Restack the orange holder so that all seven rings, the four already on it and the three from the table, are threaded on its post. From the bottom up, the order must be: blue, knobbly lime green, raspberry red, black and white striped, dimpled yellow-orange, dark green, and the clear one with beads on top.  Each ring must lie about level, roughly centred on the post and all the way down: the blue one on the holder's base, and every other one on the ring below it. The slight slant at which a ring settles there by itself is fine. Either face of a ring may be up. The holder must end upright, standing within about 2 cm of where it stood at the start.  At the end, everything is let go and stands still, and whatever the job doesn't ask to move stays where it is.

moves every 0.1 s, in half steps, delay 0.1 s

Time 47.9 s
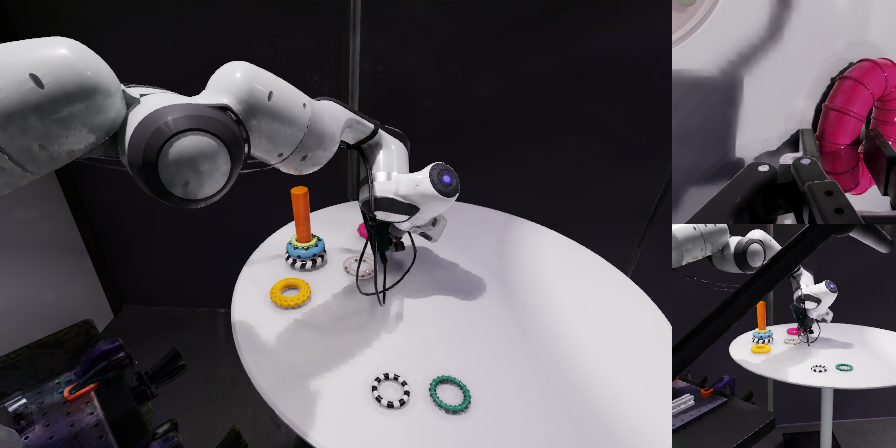C529 R533620456477572566477431568033e455527352

R499508504
R497510503
R496512505
R497512503
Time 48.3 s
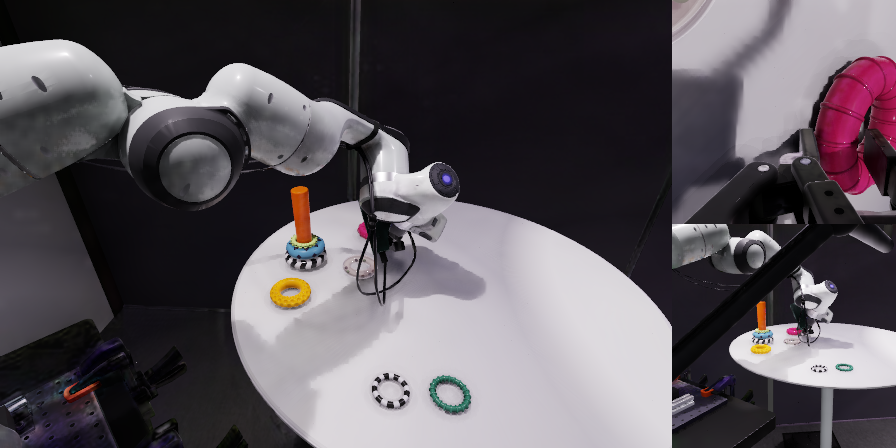C529 R533620456477572566477431568033e455527352

R497514503497500501467
R497514503497500501467
R497512503498498499470
R498506499498500499473
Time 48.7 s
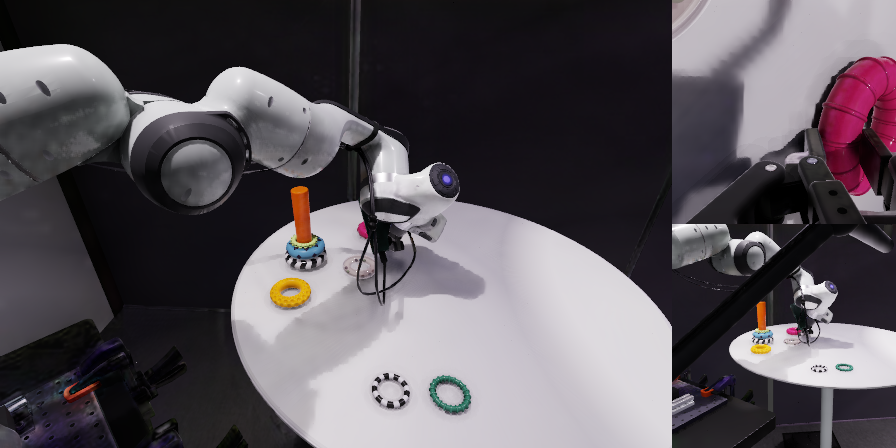C529 R532620457477572566477431568027e455528353

R498506499498500499473
R499506497498500499473
R499506497
R499506497
R499506497
R499506497
R499480497
R498454499
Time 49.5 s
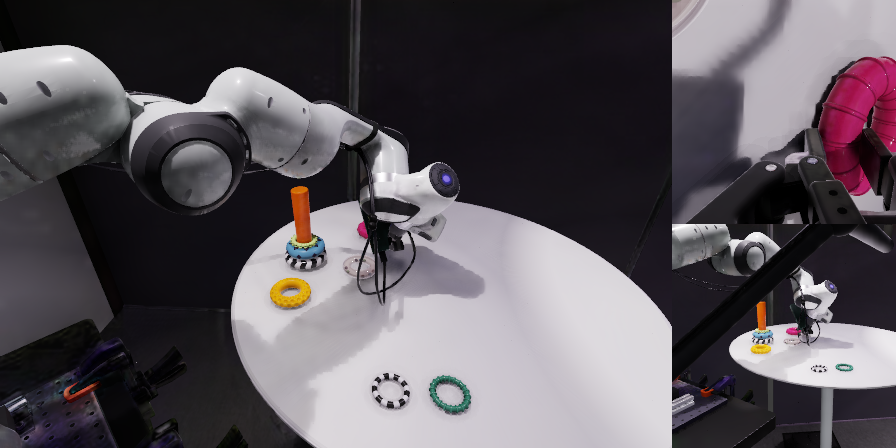C529 R532620457477572565477431568027e455527353

R489410494500498500490
R479388488500494500490
R459384472500490500490
R447390464500486500490
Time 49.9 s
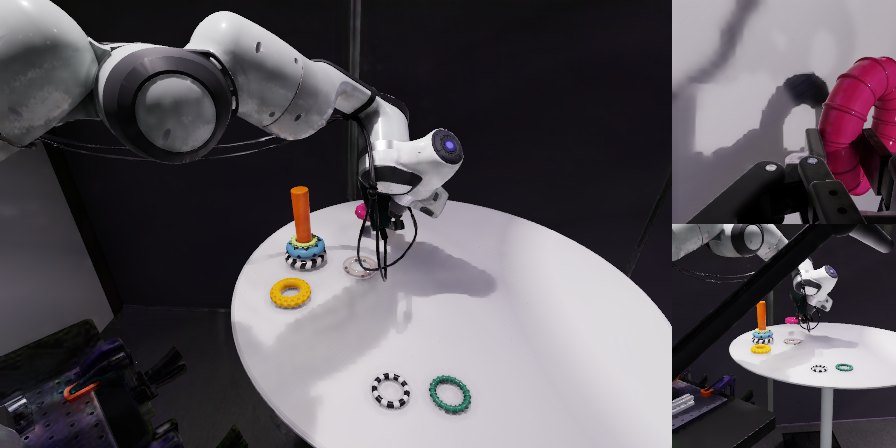C529 R530602455475573564474431568027e453511351

R436402455500486500490
R431404451500486500490
R423412448500486500490
R417416446499486502490
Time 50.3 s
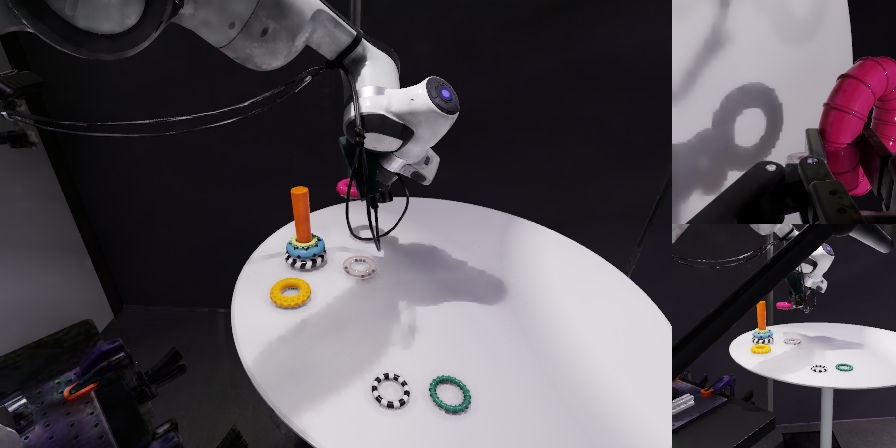C529 R517582446469573561468432565027e445488345

R414424443502488501490
R411430440502488501490
R411442440502488501490
R414450445502490501490
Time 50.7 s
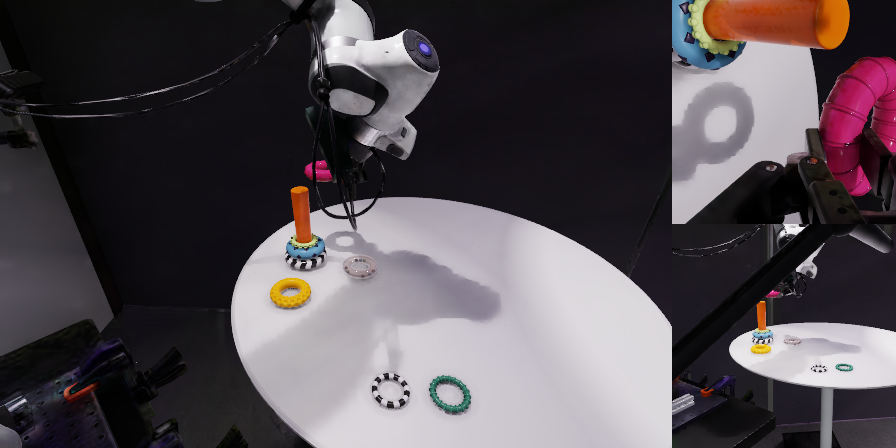C529 R499567434463573558462431562027e433470336

R437474458502494501490
R453490470
R482500491
R496498501
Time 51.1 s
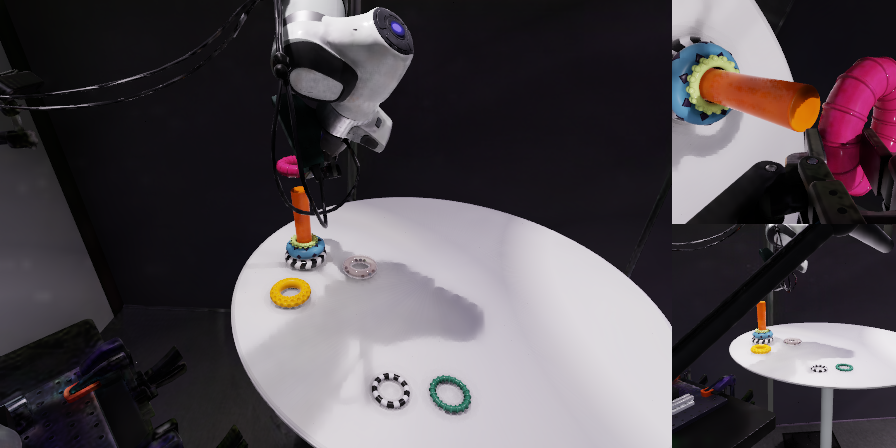C529 R487562426460572556460431560027e424461329

R502492505
R501494504
R499496504
hold
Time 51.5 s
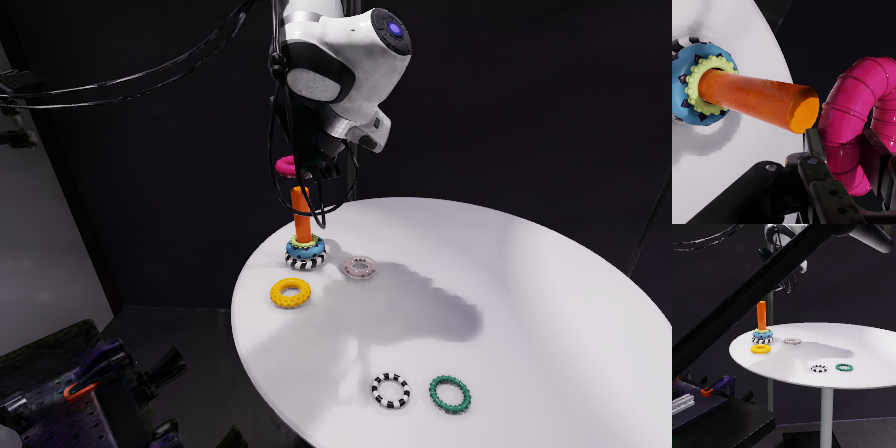C529 R487562426461572557460431560027e423461329

hold
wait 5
R502524501
R504546501
R504560501
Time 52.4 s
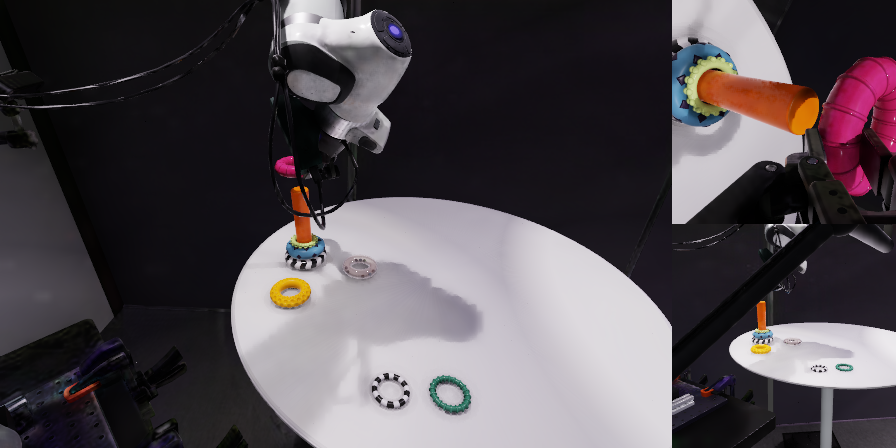C529 R487564426460572557460431560027e424462329

R504554501
R504538501
R504534501
R502536501
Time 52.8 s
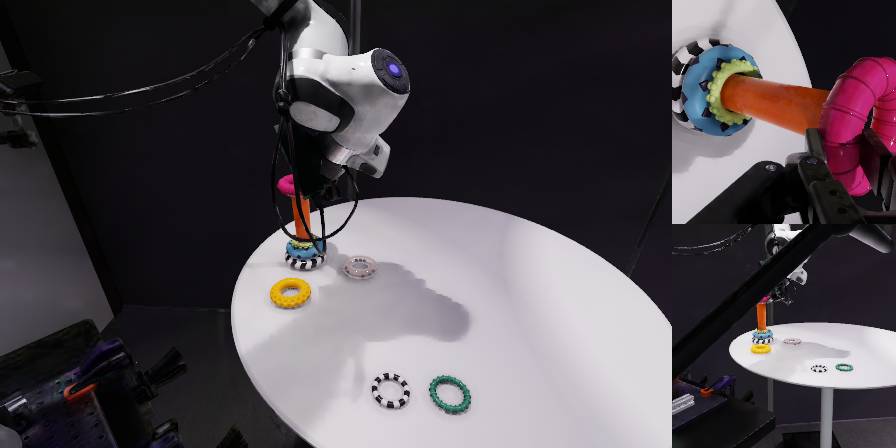C529 R487574426460572557460431560027e428465332

R502540501
R503558499
R504576499
R504588499
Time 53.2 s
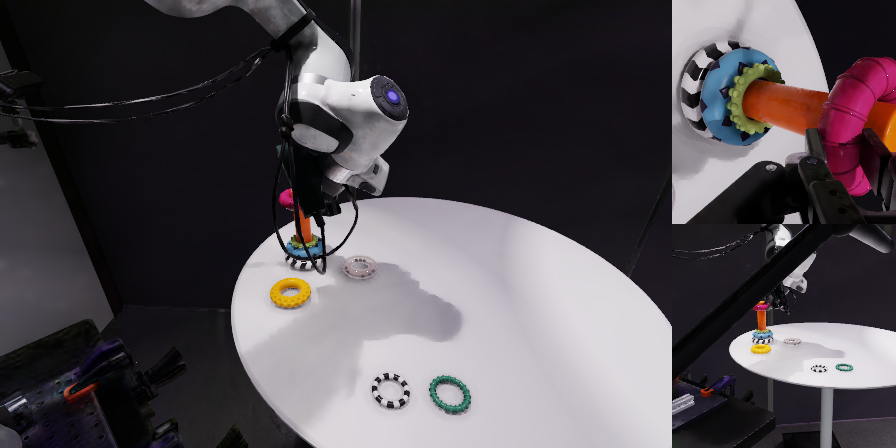C529 R487584426460572557460431560027e431468334

R506588500
R504570499
R504556501
R504534501
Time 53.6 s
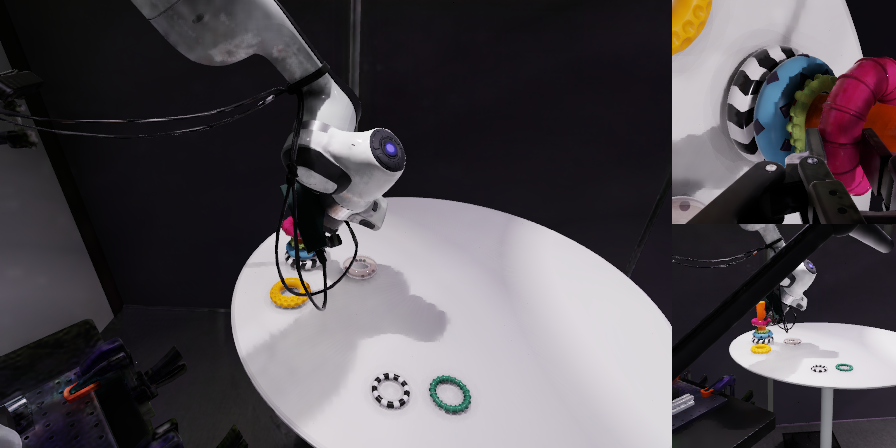C529 R488600425460572557460430560027e438475339

R504526501
R504512499501500498514
R504504499501500498505
R503500499500500500505
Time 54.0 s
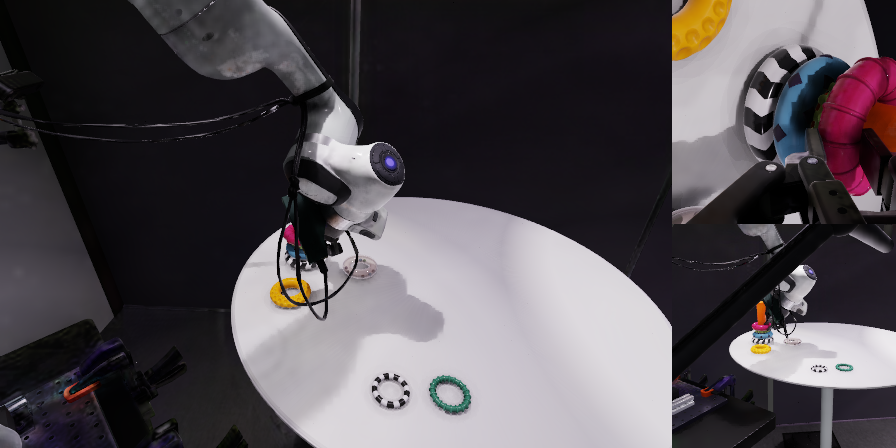C529 R488604425461572557460430560034e440478340

hold
hold
hold
hold
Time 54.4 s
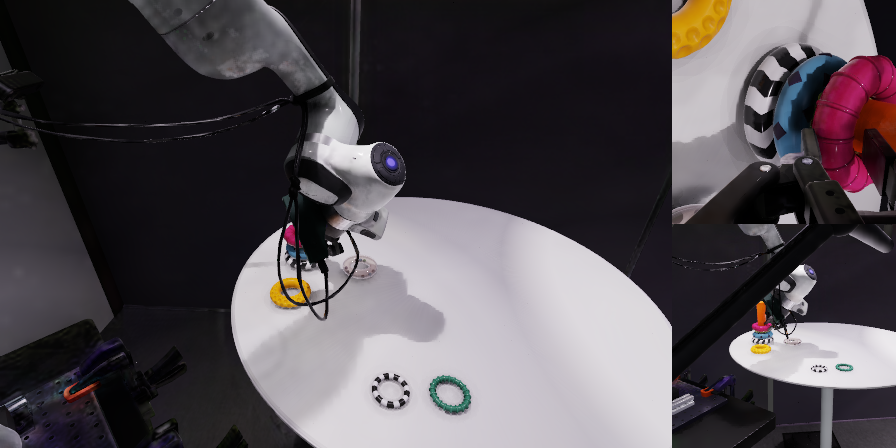C529 R488604425460572557460430560032e440477339

R509486486
R518468475
R531454443495506507500
R538454420490512516500
R545478401485520524540
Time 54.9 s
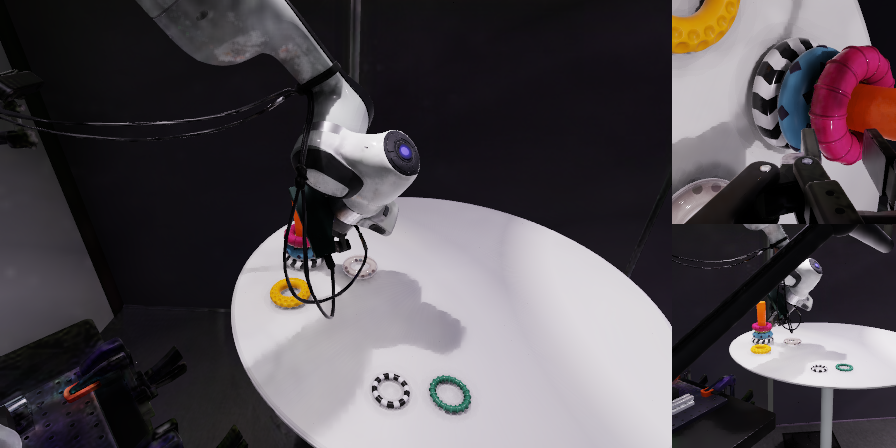C529 R493597418460572557465431563032e439475336

R549492396480526531540
R549504395477528534540
R550502397477526534530
R552504398478526532522
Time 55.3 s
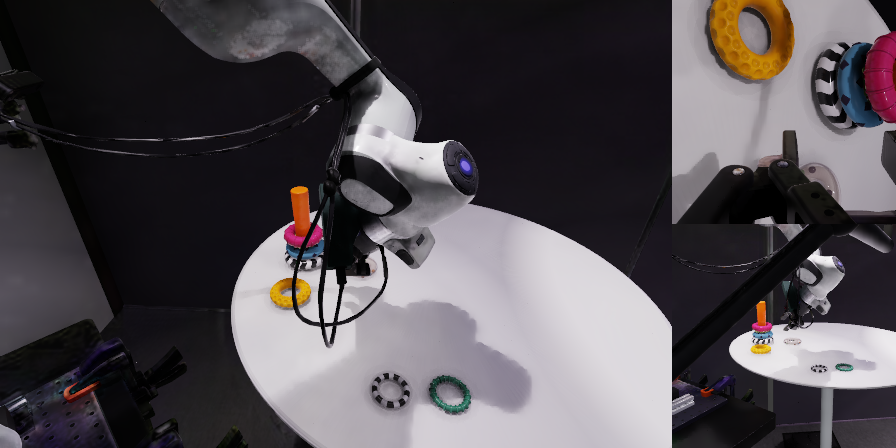C529 R505596393454570555498438578062e444476329

R550508397476526532512
R550514399476526532500
R552516400475526533500
R552520400475526533500
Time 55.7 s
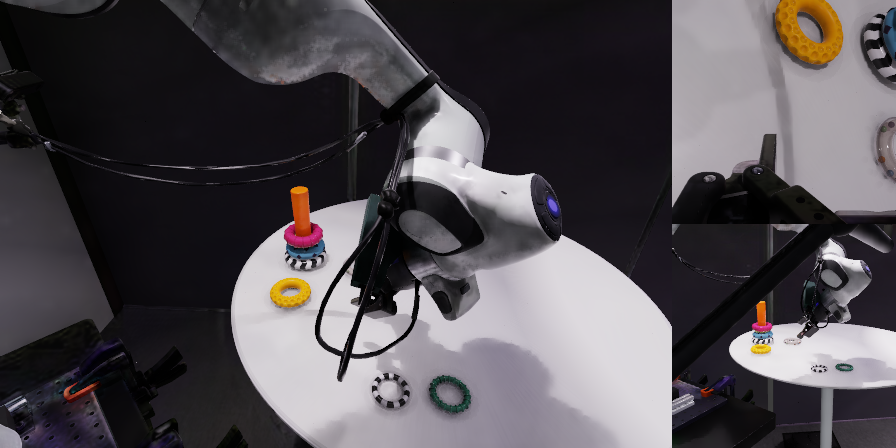C529 R516598371449568552529456585074e453484324

R552522398474526531500
R552524400474526531500
R551524402472524530500
R546534410474522529500
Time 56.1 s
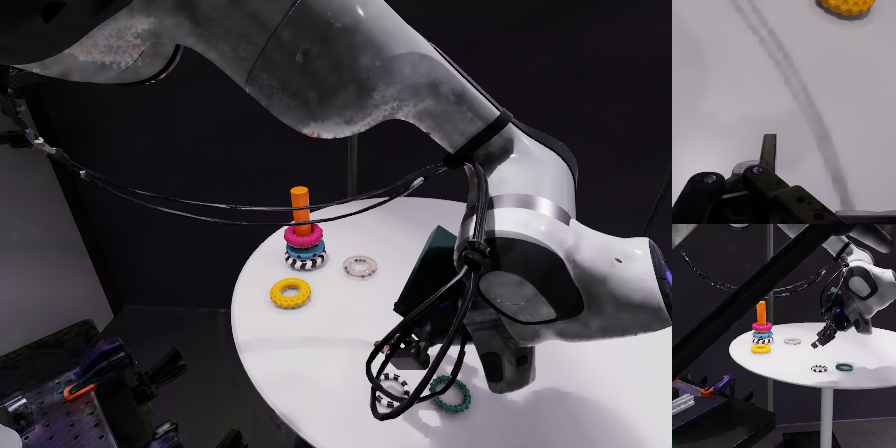C529 R526604349444566550553483583074e462497318

R540540419476520525500
R520542456486512516500
R505536487493504506500
R497518508
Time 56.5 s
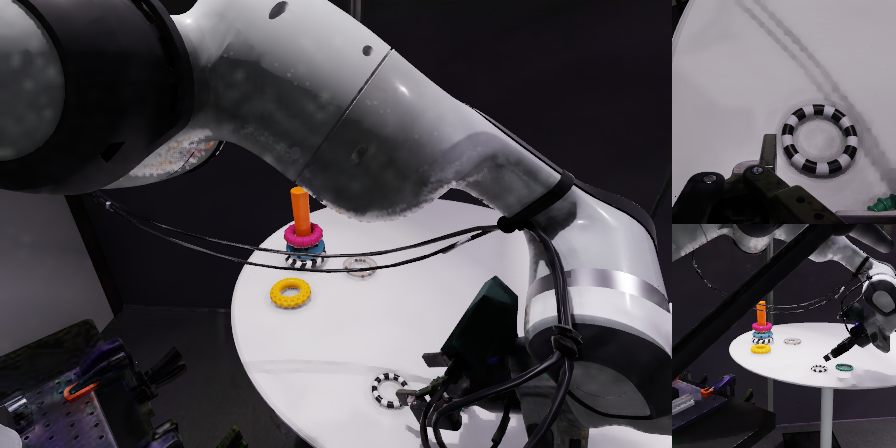C529 R531611338441564548563499578074e468509313

R501504504
hold
hold
hold
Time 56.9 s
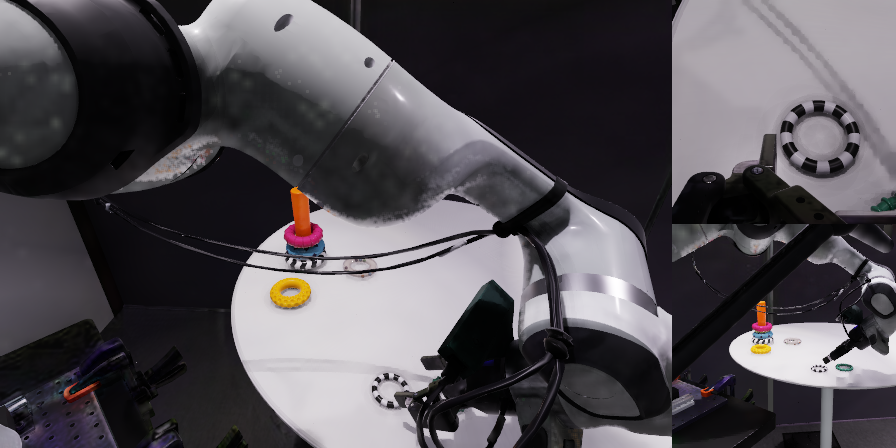C529 R531613338441565548563500578074e468510314

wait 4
R484512509
R468522518501502503500
R461538524
R468542522
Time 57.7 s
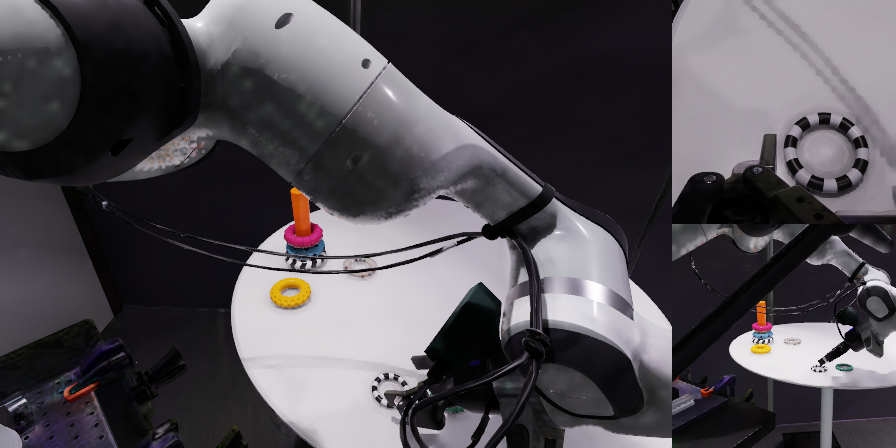C529 R526616341440564549563500578074e467509316

R483534513
R493526506
R502512501
R503508499
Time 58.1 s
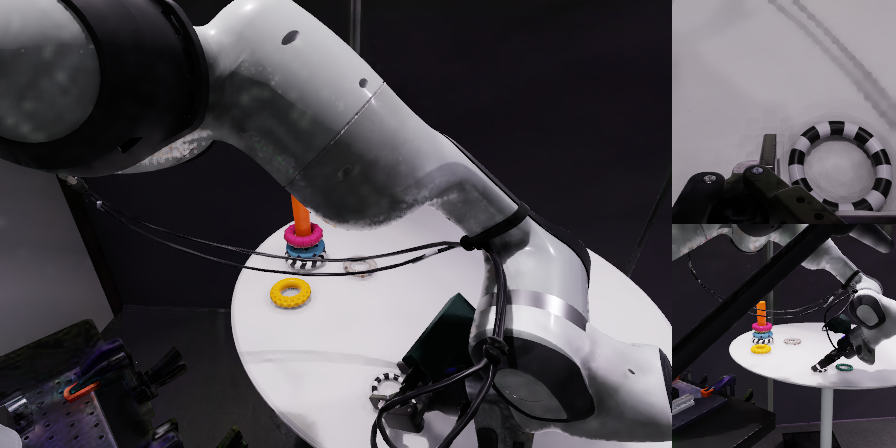C529 R523622343440564549563500577074e467508318

R504502501500500500460
R502502501500500500460
R502504501500500500460
R502504501500500500460
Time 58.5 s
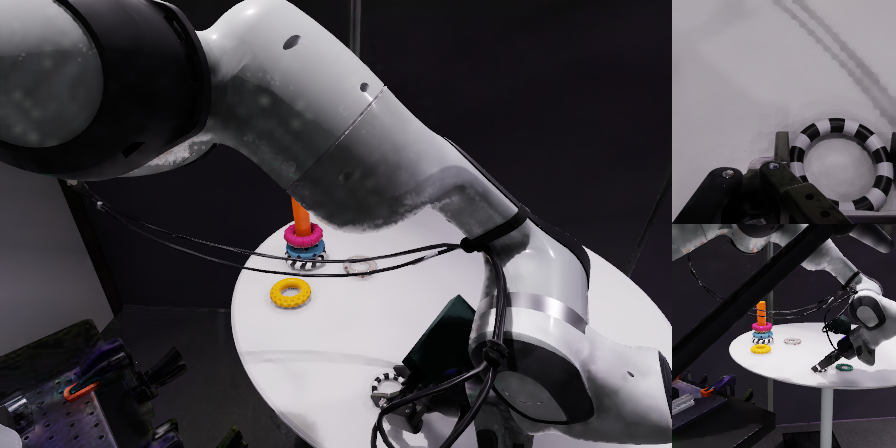C529 R523622343440564549563500577060e467509318

R502504501500500500460
R502504501500500500460
R500504500500500500460
hold
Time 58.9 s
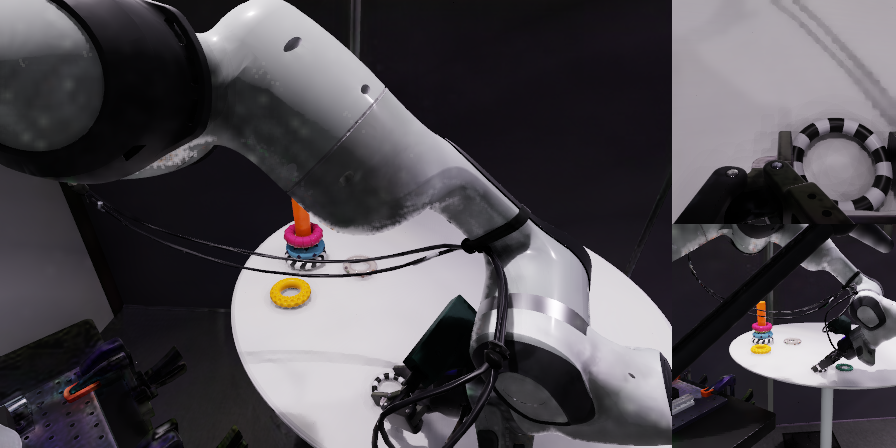C529 R523622343440564549563500577058e467508318

hold
R500478500
R500452500
R487416525498498499490
R473402550498494499490
R456414580498492499490
R452430589497492501490
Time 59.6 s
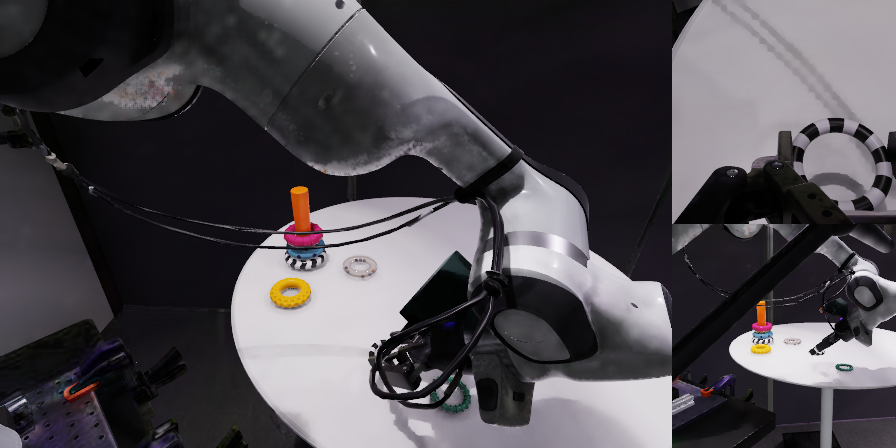C529 R520606351439564547561500579058e462498321

R451436588500494500490
R454432592500494500490
R453428594500494500490
R453430594500494500490
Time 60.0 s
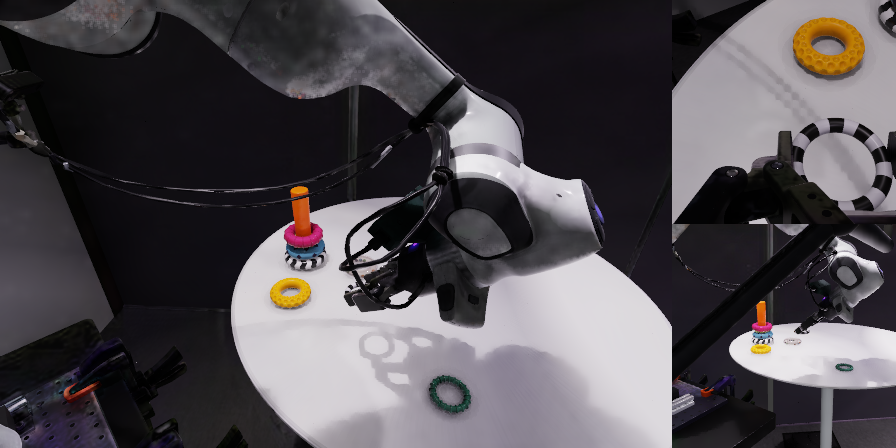C529 R511593370437564543557500582058e453486328

R454432592500494500490
R454430592500494500490
R453432594500494500490
R450436595502494501490
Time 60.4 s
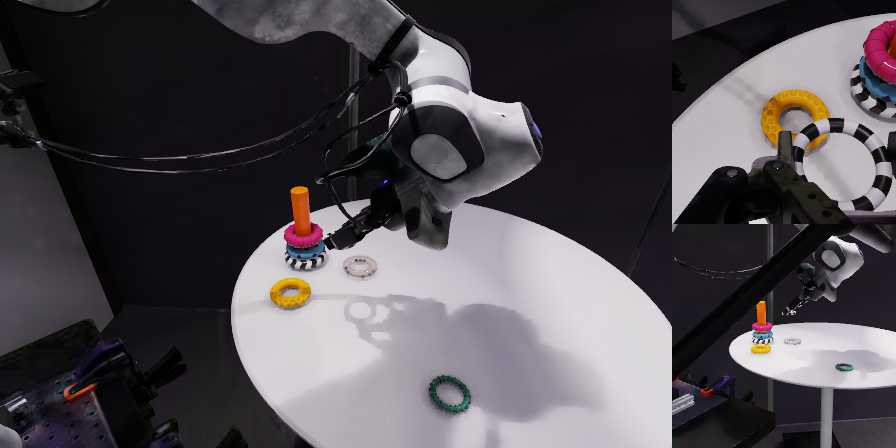C529 R502579390435565540552500585058e445479333

R450444597502494501490
R451450599499494502490
R451462605499492502490
R449470609500492500490
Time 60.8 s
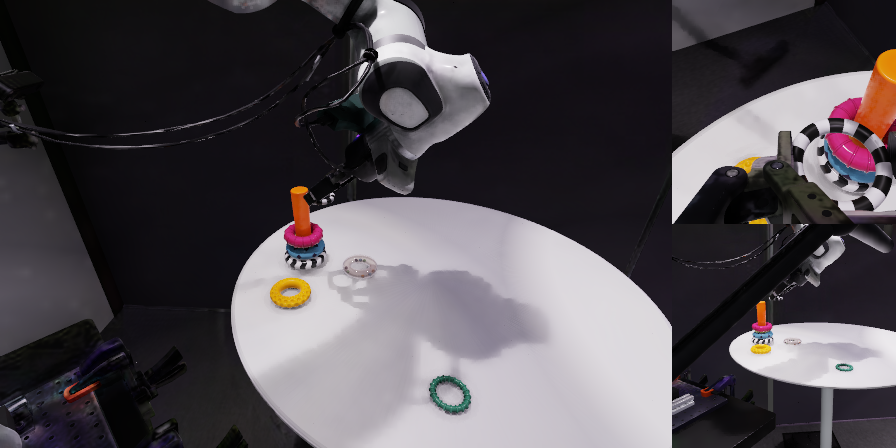C529 R491568412433564536548500588058e440476338

R454492602502494501490
R457508595502496501490
R471524562
R484528537
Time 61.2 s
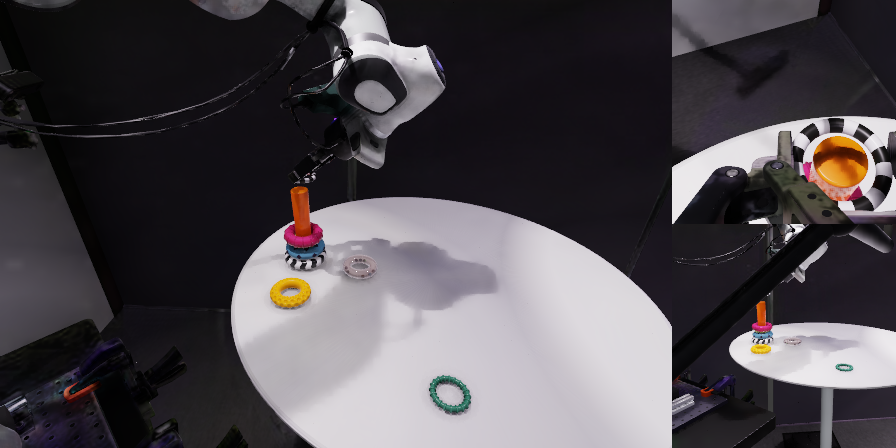C529 R481569434431564533544500590058e438480345

R496512511
hold
R498492499
R497494497
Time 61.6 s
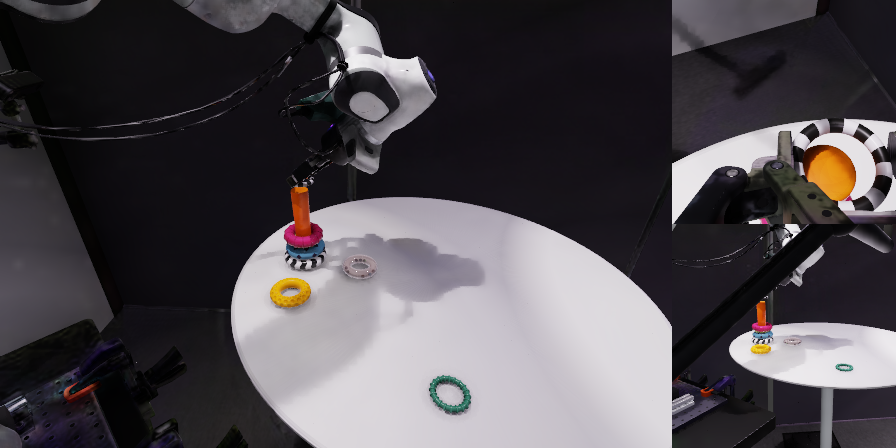C529 R481571436431564534544500590058e438482346

R497496497e505500493
hold
hold
hold
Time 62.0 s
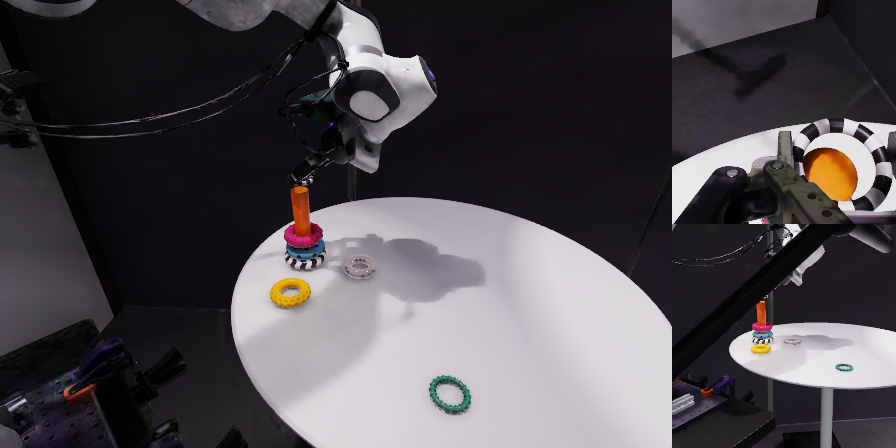C529 R480570435431564534544500590058e439481346

hold
hold
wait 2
R496516499
R492534497
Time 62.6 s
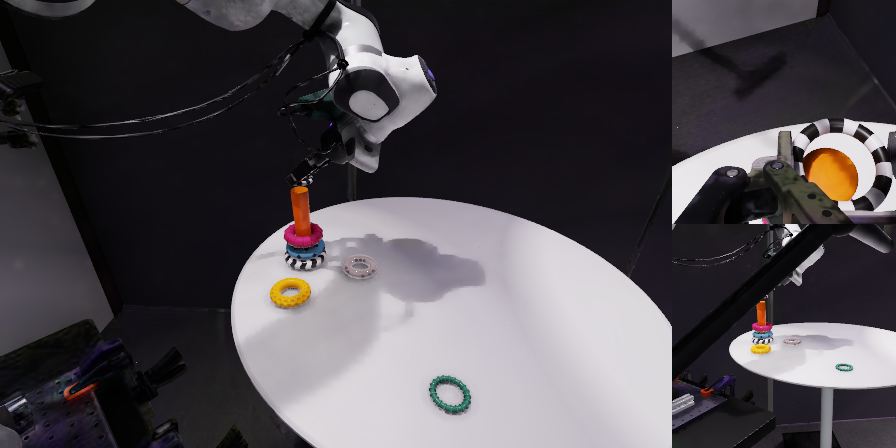C529 R480570435431564534544500590058e439481346

R494542498
R501538503
R503540503
R503552503
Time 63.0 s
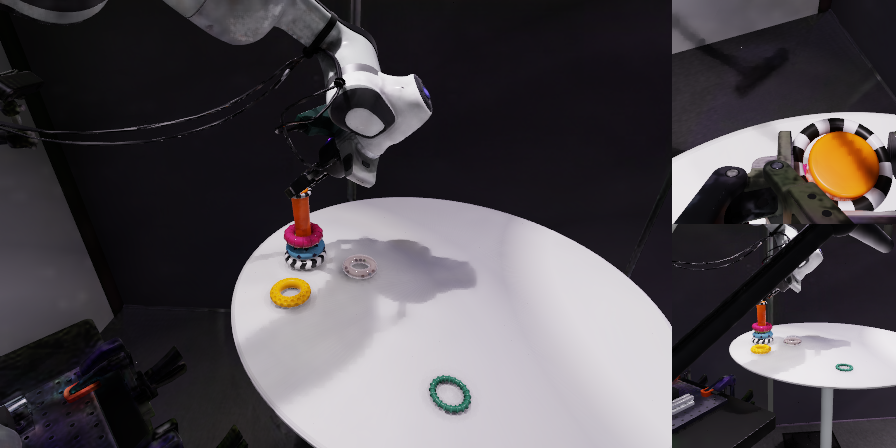C529 R479578434431564534544500590058e440483347

R503574503
R505584504
R505572504
R505554504
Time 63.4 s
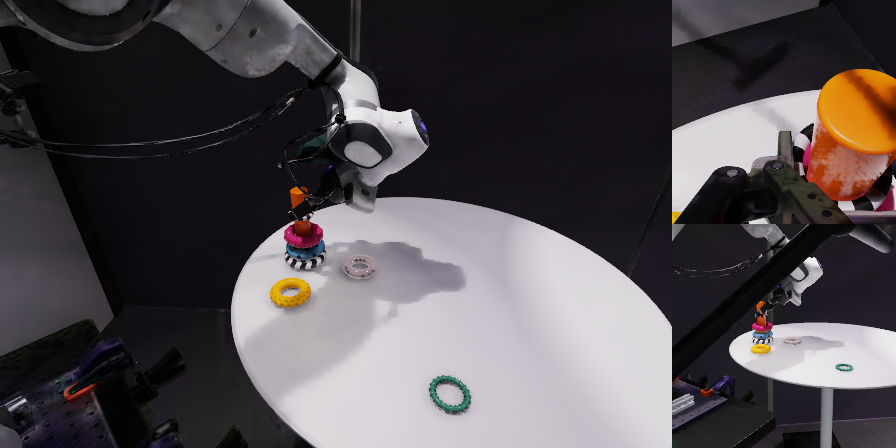C529 R480593434431564534544500590058e443489350

R503530503
R503522503
R501510503500498500514
R503502503500498500509
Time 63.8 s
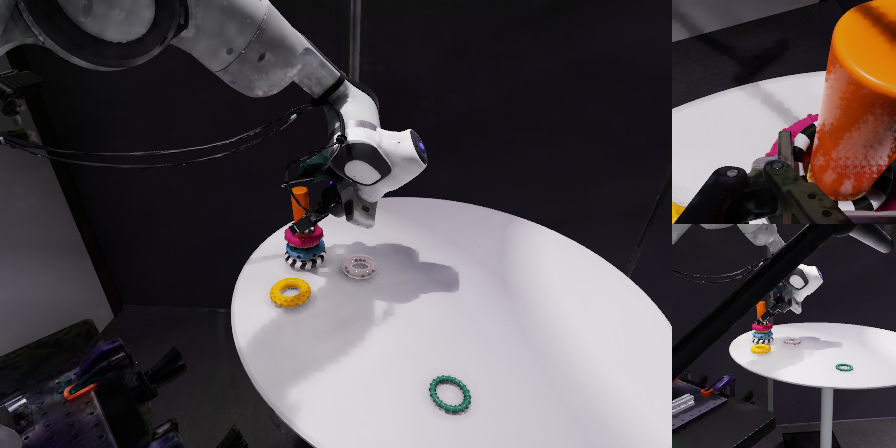C529 R480600434431564534544500590058e444493351

R501498503500500500509
hold
hold
hold
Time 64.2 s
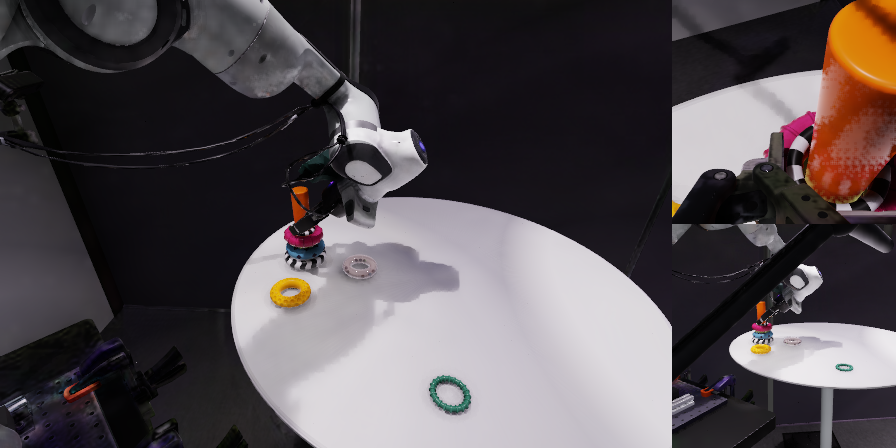C529 R480600434431564533544500590067e445494351

hold
R517482494
R533466485
R543456447514490490500
R538462418528480481500
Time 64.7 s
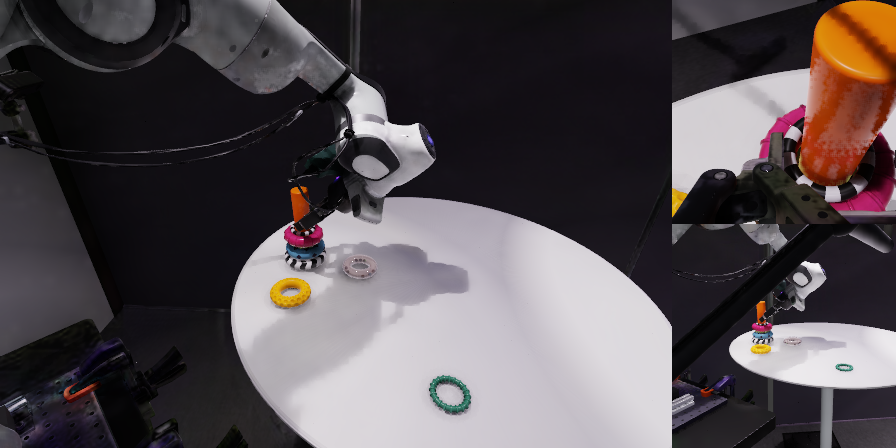C529 R486595431432565534541494591067e445490348

R518484392541472468463
R508498384549468458463
R498514382549466454467
R501514386549464454476
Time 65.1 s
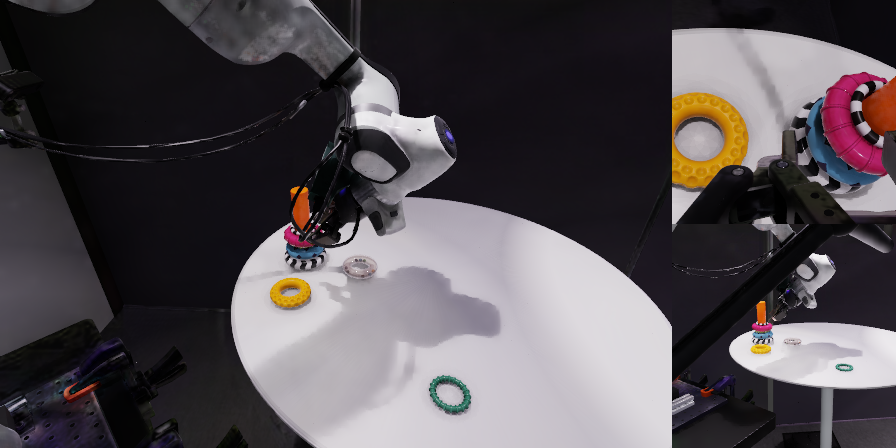C529 R490592411440569541516460590049e442479338

R505524393548464451486
R506532396548464451495
R499552415540468455500
R499566432534470459500
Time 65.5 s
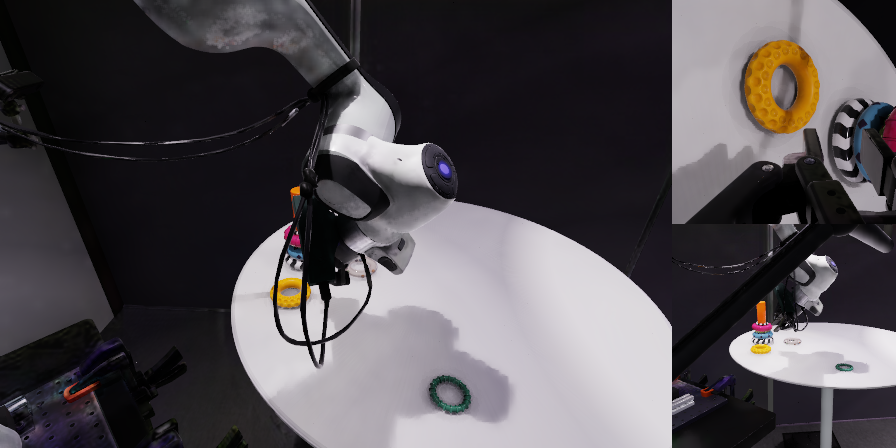C529 R492599386454572552470432567030e439470328

R496564471518484475500
R494550500505496491500
R497520514
R500506506
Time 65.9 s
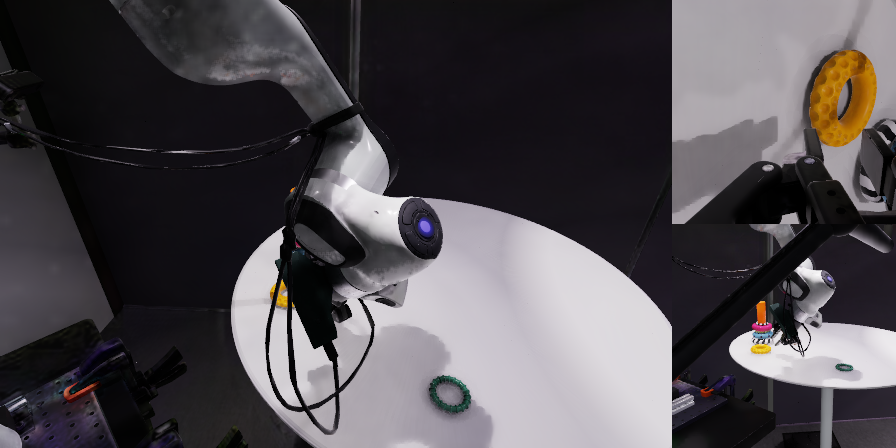C529 R490609382458573555457431558030e441472326

R503498497
hold
hold
hold
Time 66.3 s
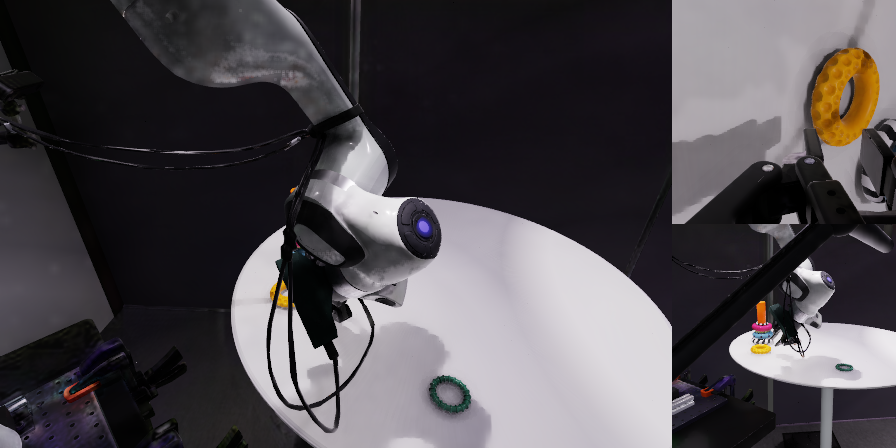C529 R491609383459573555457431558030e441472327

hold
R487516517502500501500
R474534531
R468550540
R474550535
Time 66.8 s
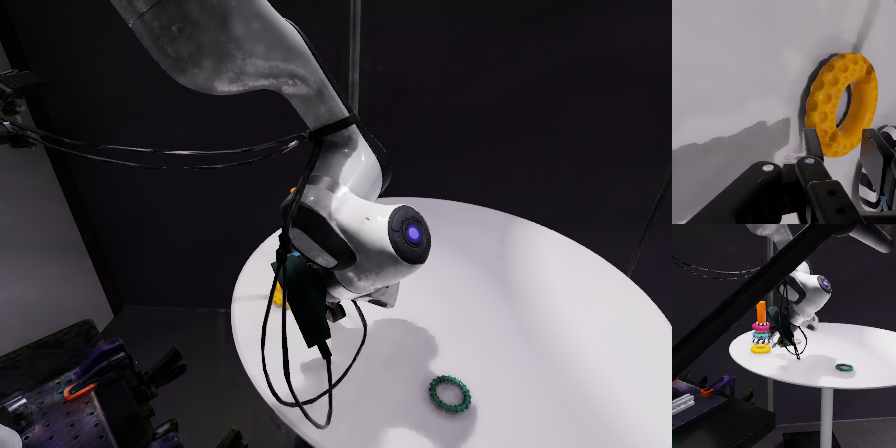C529 R487613387458572555457430558030e442473328

R487530525
R494522515
R497514508
R497514508
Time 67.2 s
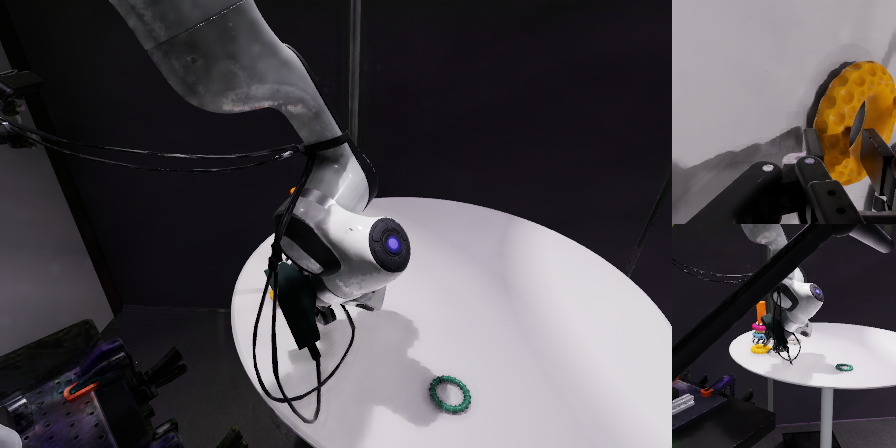C529 R484619391458572555457431558030e444477332

R498510506
R498508506
R499508504
R499510504
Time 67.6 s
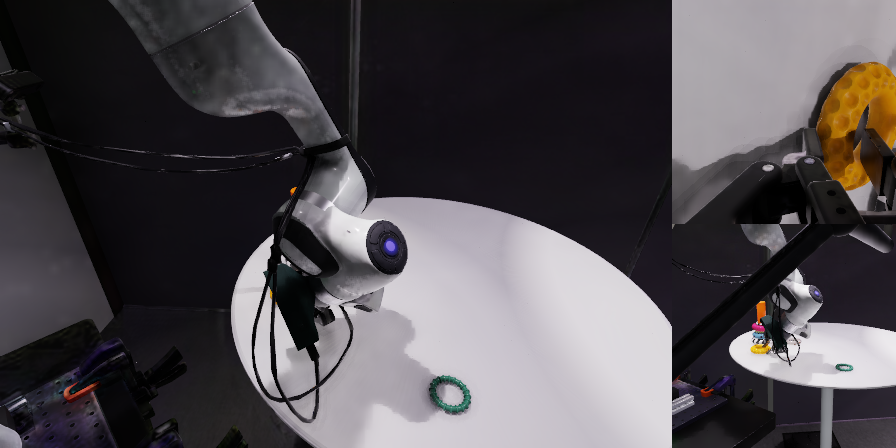C529 R483620392458572556457430558030e444477332

R499510504
R496512505
R496512505500500500471
R497514503500500500471
R499512502500500500474
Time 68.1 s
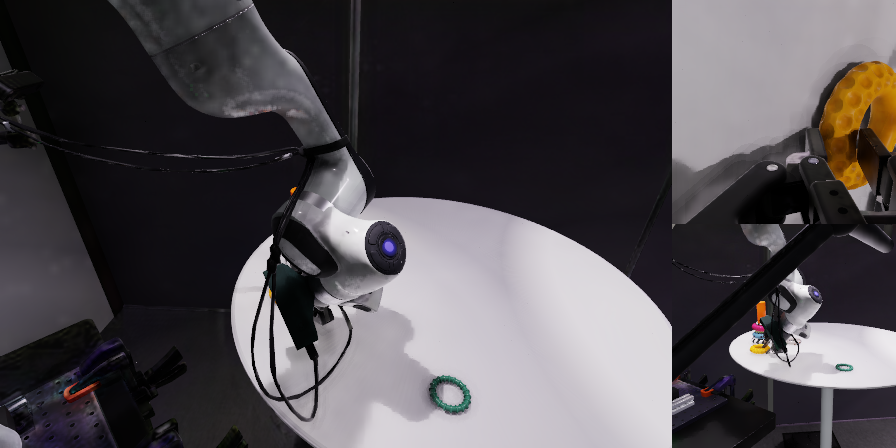C529 R483621393458572556457430557025e444477332

R500510500500500500478
R500510500500500500478
R500510500500502500478
R500510500
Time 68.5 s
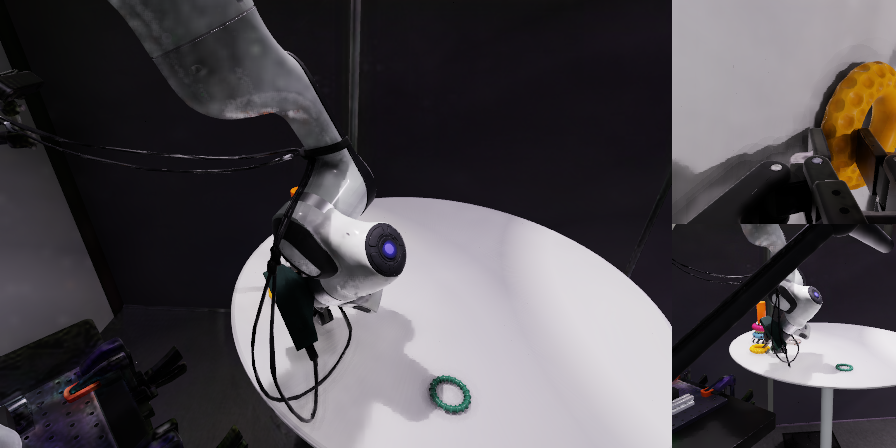C529 R483621393458571556457430557023e444478332

R500510500
R500510500
R500510500
R500482500
R500454500
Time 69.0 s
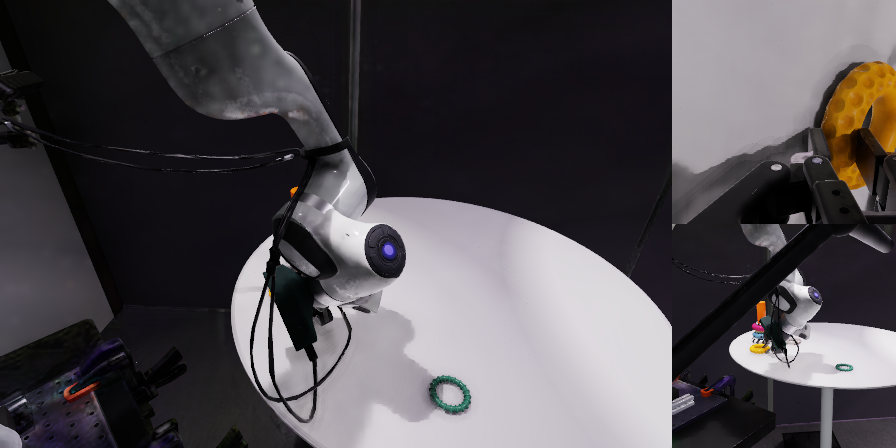C529 R483621393458571557458430557023e443477332

R499408504
R497384508
R499376515
R499378521497502501490
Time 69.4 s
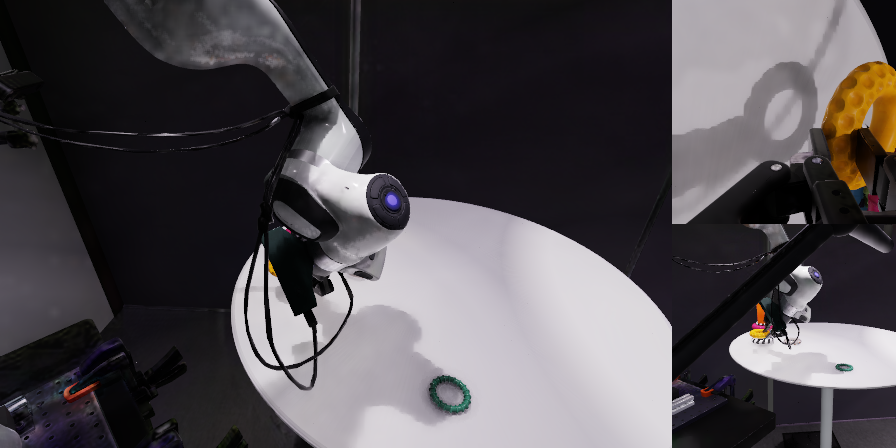C529 R484598395459571557458430557023e433466327

R501380532
R502382541
R506394560497502501490
R509404574
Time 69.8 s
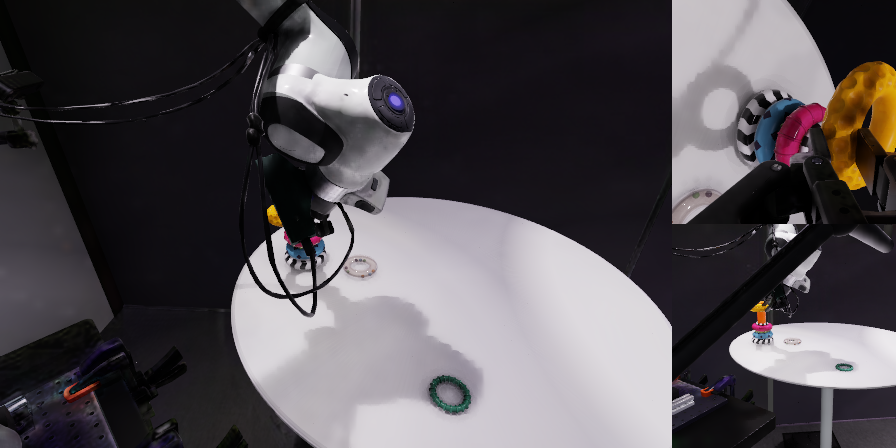C529 R484575403459571557459430558023e423459323

R509430591498502499490
R511452598
R512486579
R511506557
